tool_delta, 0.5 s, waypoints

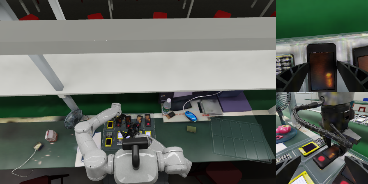R -113 1289 490, -70 35 62, 66 0 75, 80. L -171 1368 606, 1 99 15, 100 0 -6, 61. Camera 1391, 1 83 56, 100 -1 0

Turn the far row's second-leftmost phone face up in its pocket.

R500500500500500500501 L502502505500501503498
